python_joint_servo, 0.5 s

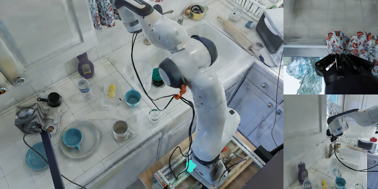R joints 11 25 -17 -91 87 174 -83, 833 -117 599, 89 -2 -46, 1 100 -2, 5. Camera -115 473 1461, 42 -33 -85, -61 -79 0
arm.servo_j([0.190, 0.433, -0.292, -1.591, 1.522, 3.040, -1.451])
arm.gripper.move(0.005)

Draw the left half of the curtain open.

arm.servo_j([0.203, 0.387, -0.284, -1.644, 1.553, 3.052, -1.474])
arm.gripper.move(0.000)
